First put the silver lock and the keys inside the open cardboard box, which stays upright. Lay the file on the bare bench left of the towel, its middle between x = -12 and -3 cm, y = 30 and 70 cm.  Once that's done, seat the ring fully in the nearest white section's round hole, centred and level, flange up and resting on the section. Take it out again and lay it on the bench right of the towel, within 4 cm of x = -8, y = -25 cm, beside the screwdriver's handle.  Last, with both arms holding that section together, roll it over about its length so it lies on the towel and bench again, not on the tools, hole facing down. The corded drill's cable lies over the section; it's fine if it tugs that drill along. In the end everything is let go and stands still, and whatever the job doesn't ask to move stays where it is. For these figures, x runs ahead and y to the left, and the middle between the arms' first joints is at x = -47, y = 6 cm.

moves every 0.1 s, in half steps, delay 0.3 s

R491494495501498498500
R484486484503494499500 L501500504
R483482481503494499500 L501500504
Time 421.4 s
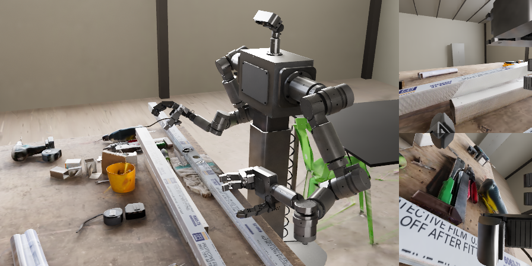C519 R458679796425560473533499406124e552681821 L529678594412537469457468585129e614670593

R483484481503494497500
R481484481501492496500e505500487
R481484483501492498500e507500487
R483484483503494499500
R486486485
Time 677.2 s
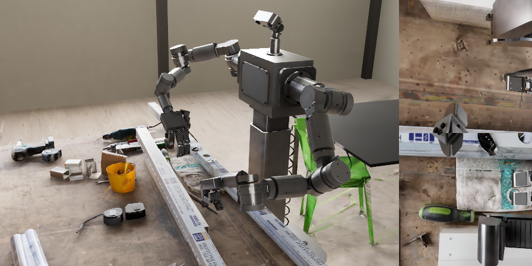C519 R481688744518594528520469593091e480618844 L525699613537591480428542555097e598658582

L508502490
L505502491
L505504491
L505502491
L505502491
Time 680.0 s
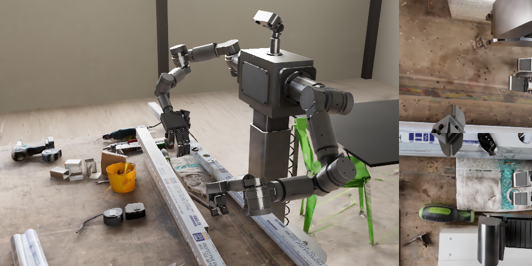C519 R481688744518594528520469593091e480618844 L530699606538590479429543556094e600656579

L501496522500528500500
L499494527501532498500
L500496525501532498500
L500496525501532498500
L502498526501532498500
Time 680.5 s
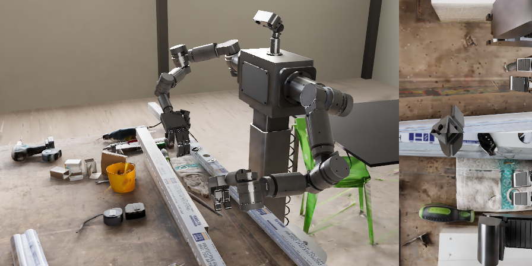C519 R481688744518594528520469593091e480618844 L530695608536590474437544564094e595654579

L499510515501518498500
L499522504
L500516500
L499510502
L497510501
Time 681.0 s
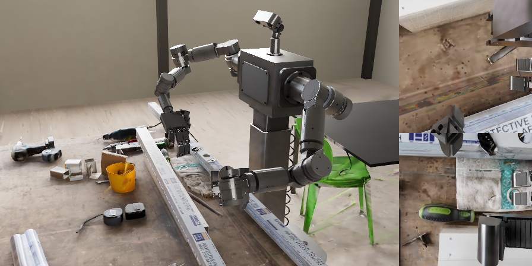C519 R481688744518594528520469593091e480618844 L530696614529589466457544579094e582652583

L491506497
L485502495
L481502493
L479502493
L477502492
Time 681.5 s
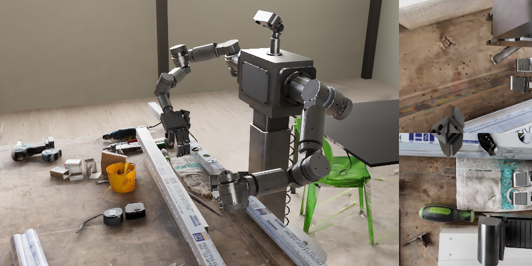C519 R481688744518594528520469593091e480618844 L530699614530589467457544579094e581652584

L477502492
L500500500500500500500
L500500500500500500500
L507510492
L503502499
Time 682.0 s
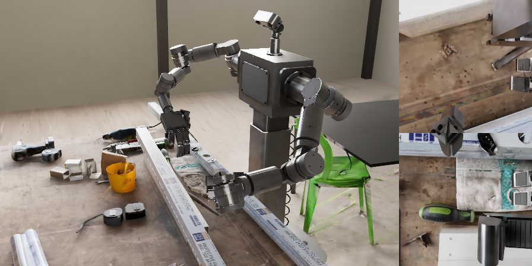C519 R481688744518594528520469593091e480618844 L527698613530590468457543579094e577650585

hold
hold
L504494506492490499500
L509488512484480498500
L510488514478478501500
L509488516478478501500
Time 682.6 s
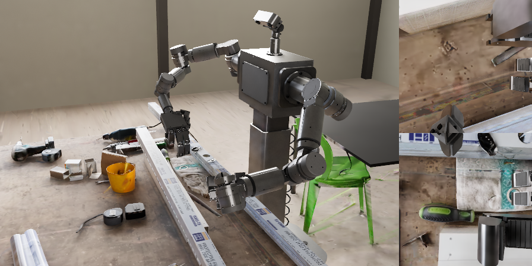C519 R481688744518594528520469593091e480618844 L528698613532589467456545578094e580651584

L507488515480478502500
L508486513481478500500
L506492508487488500500
hold
hold
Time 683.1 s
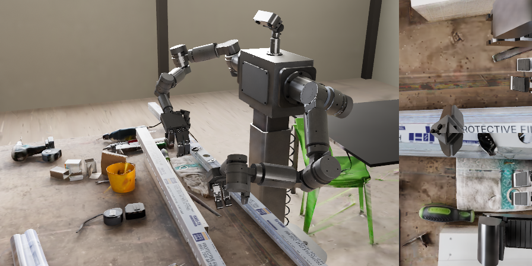C519 R481688744518594528520469593091e480618844 L531695617542581460443558558094e590654581

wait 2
L496506499
L494514498502500501500
L494514498
L494512500
L489508496
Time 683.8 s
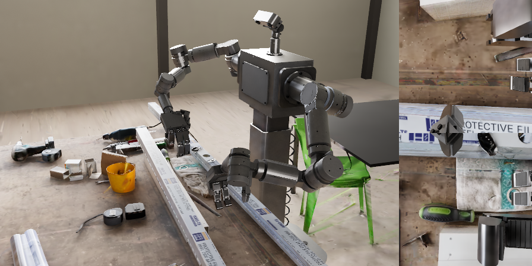C519 R481688744518594528520469593091e480618844 L531695617543580458440560554094e591654580

L483502494
L478502490
L478504490
L500500500500500500500
L500500500500500500500
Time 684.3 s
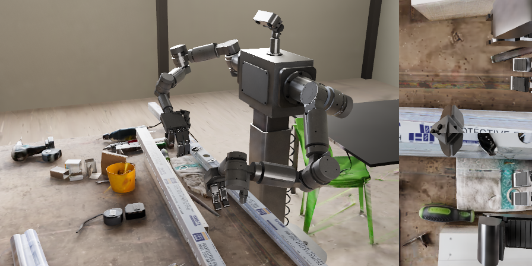C519 R481688744518594528520469593091e480618844 L529696619543581460441559555092e590655582

L484512480
L494504494
L508502501
L518502504
L512502502
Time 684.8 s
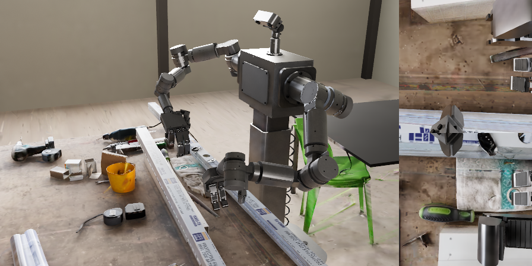C519 R481688744518594528520469593091e480618844 L528696618544581460441559555093e589654582

L504502501
hold
hold
L503498497
L505496493496500501500
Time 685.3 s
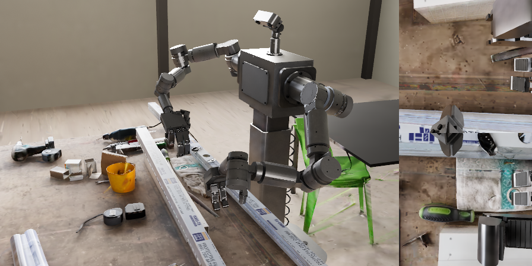C519 R481688744518594528520469593091e480618844 L528696618542581459440558555093e590655581

L498498493
L491500495
L491500497
L491500497
L491502497
L491502495
L493502495
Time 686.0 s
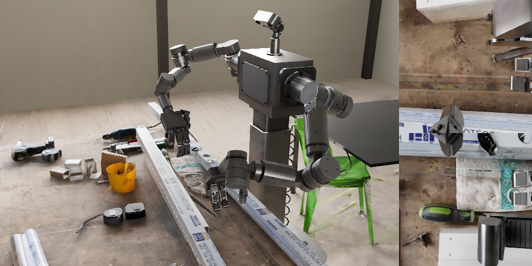C519 R481688744518594528520469593091e480618844 L528695617543580459441560554094e590654581

L492502497
L492500497
L493500495
L495502496
L494502498
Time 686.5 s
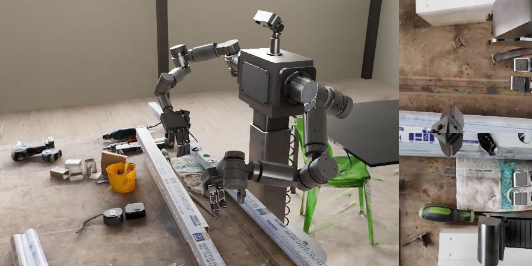C519 R481688744518594528520469593091e480618844 L527696617543580459441560554093e588654582

L494500498
L497500497
L497502497
L494502498
L492500497
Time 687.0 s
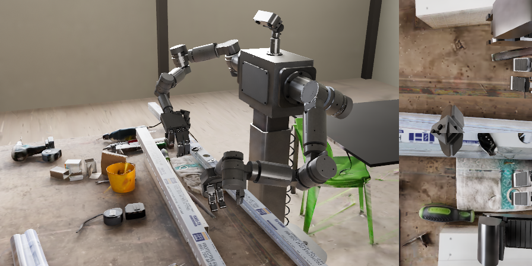C519 R481688744518594528520469593091e480618844 L525696616543580459441560554092e587654582

L492500497
L495502496
L495502496
L494500498
hold
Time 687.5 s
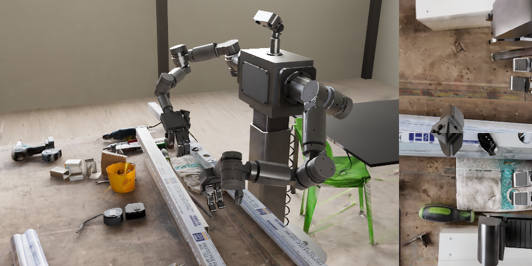C519 R481688744518594528520469593091e480618844 L524696616543580459441560554092e586653582

hold
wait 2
L507494505
L515488512
L510490508
L499490510
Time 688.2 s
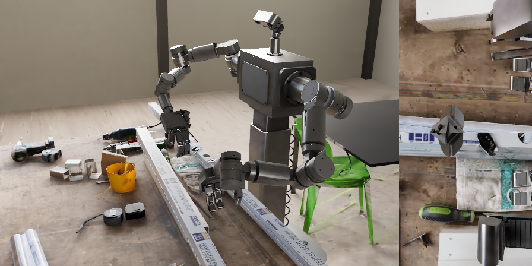C519 R481688744518594528520469593091e480618844 L524696616543580459441560554092e585653583

L492484516
L489482519502500501500
L486484521
L489484519502498501500
L493488513
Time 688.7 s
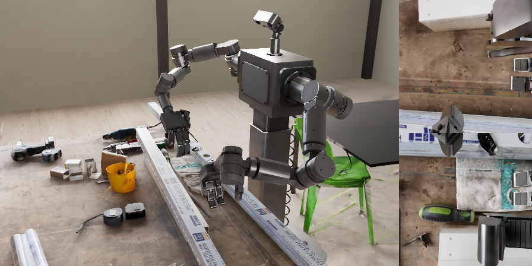C519 R481688744518594528520469593092e480618844 L524692618543580458440560553093e585653582

L493496514501500503500
L488500521503498503500
L487502525
L487502525504498501500
L486502527
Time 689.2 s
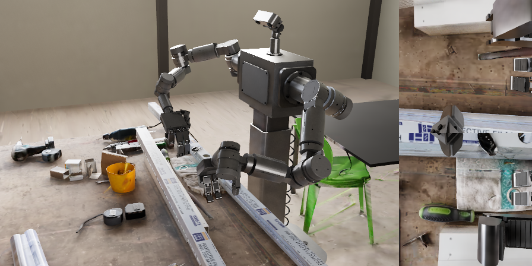C519 R481688744518594528520469593092e480618844 L522690623542581460439558554093e583653584

L487502525504498501500
L491500520
L491502520504498501500
L488502523
L487502525503498503500
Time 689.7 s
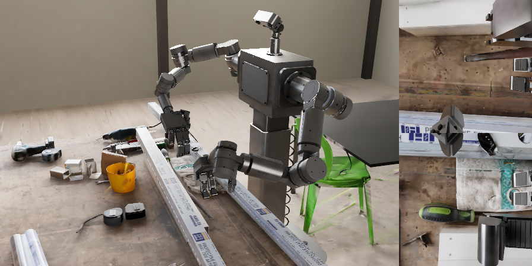C519 R481688744518594528520469593092e480618844 L519690630542583463438556555093e581655587

L486502527
L487502525504498501500
L487500525504498501500
L491500520
L491500520503498503500
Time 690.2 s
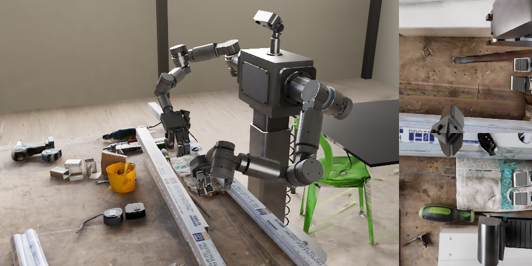C519 R481688744518594528520469593092e480618844 L515691636541585466436553555093e579657591

L488502523
L487504525504496501500
L487502525
L487500525504498501500
L487500525
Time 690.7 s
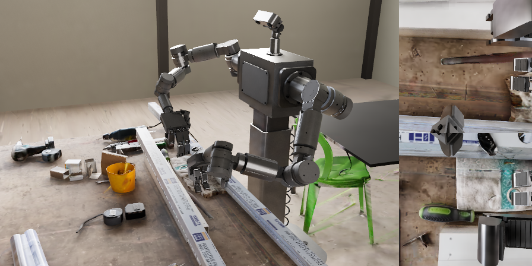C519 R481688744518594528520469593092e480618844 L512691642540586469434551555093e578658594

L490502522504498501500
L490500522e497510520
L488500523503498503500
L487502525
L489504526504498501500
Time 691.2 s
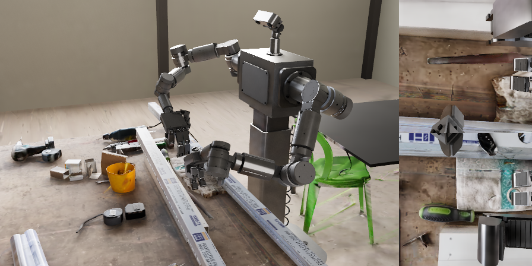C519 R481688744518594528520469593092e480618844 L509691648540588472432548555093e576659598

L487500525504496501500
L487500525
L489502519502498501500
L490504518
L492506516502500501500
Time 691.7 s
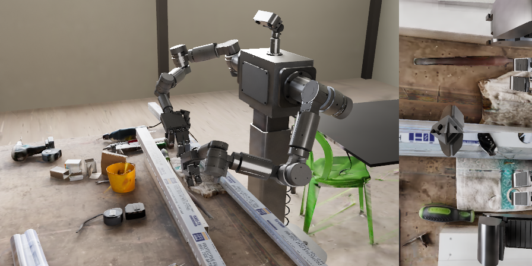C519 R481688744518594528520469593092e480618844 L506691654539589476430545555093e575661602

L492506516
L493504514
L492504512501498503500
L492504512
L494504511
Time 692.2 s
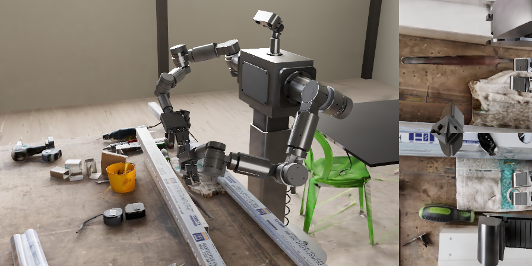C519 R481688744518594528520469593092e480618844 L504693659539589478429545555093e574662606

L494504511
L498502506
L499502504
L496504505
L495504507
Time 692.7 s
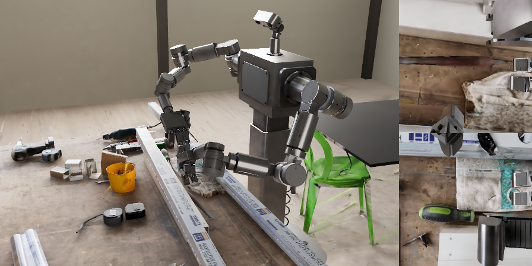C519 R481688744518594528520469593092e480618844 L502694661539590479428544555093e573662608

L495504507
L496504505
L497502503
L499502504
L499502504
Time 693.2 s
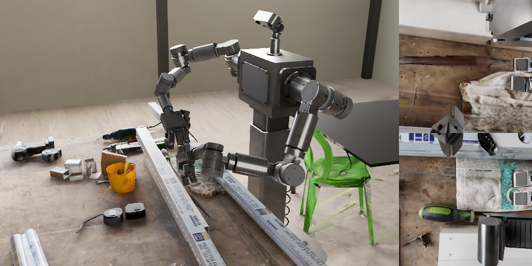C519 R481688744518594528520469593092e480618844 L501695663539590479429544555093e573662609

L497502503
L497502503
L499502504
L499502504
L497504503
